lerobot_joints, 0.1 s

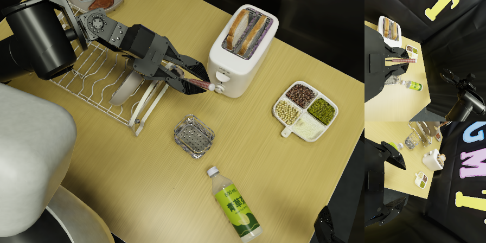R joints 4 -8 -48 -130 32 47 93, 371 -456 247, 76 28 -59, 36 -93 3, 92. L joints -32 32 -37 -133 3 54 -51, 422 -68 313, 25 -81 -53, -94 -8 -33, 14. Camera 140 -194 945, 28 18 -94, 54 -84 0
{"right_j1.pos": 3.8, "right_j2.pos": -8.2, "right_j3.pos": -47.9, "right_j4.pos": -130.2, "right_j5.pos": 32.1, "right_j6.pos": 47.4, "right_j7.pos": 93.2, "right_grip.pos": 100, "left_j1.pos": -32.4, "left_j2.pos": 31.7, "left_j3.pos": -37.2, "left_j4.pos": -132.7, "left_j5.pos": 3.2, "left_j6.pos": 54.4, "left_j7.pos": -50.7, "left_grip.pos": 15}

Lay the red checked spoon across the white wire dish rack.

{"right_j1.pos": 3.8, "right_j2.pos": -8.2, "right_j3.pos": -47.9, "right_j4.pos": -130.2, "right_j5.pos": 32.1, "right_j6.pos": 47.4, "right_j7.pos": 93.2, "right_grip.pos": 100, "left_j1.pos": -33.6, "left_j2.pos": 39.3, "left_j3.pos": -33.0, "left_j4.pos": -132.7, "left_j5.pos": 3.9, "left_j6.pos": 42.9, "left_j7.pos": -55.6, "left_grip.pos": 0}
